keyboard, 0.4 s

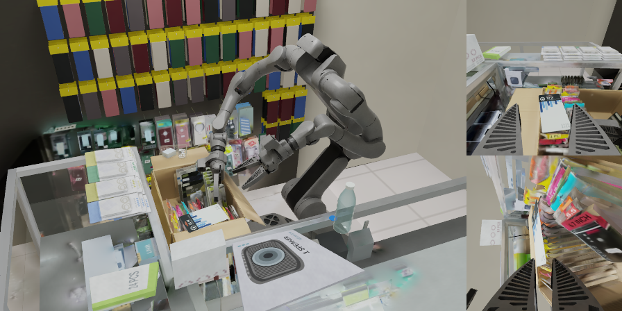R -77 1222 1462, 0 30 -95, 0 95 30, 31. L 26 1047 1365, -83 47 -30, -34 0 94, 99. Camera 1443, 0 56 83, 100 0 0

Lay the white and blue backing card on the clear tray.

R> d1
